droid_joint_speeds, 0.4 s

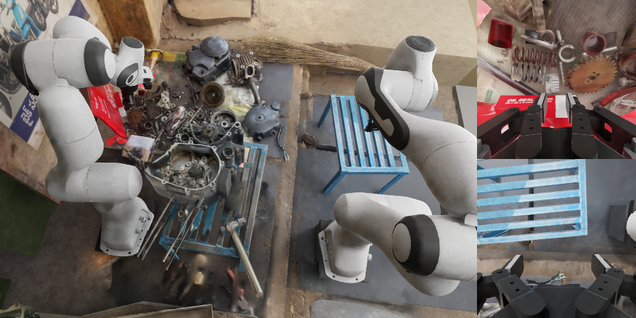R joints 1 -40 0 -153 1 112 45, 333 -391 318, 0 1 -100, -100 -1 0, 85. L joints 6 21 3 -134 31 143 -3, 461 520 48, -17 30 -94, -87 -50 0, 25. Camera -282 -17 1219, 42 3 -91, 11 -99 2

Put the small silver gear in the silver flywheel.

[0.00, 0.00, 0.00, 0.00, 0.00, 0.00, 0.00, 0.00, -0.01, 0.00, 0.01, 0.00, 0.00, 0.00, 0.00, 0.70]
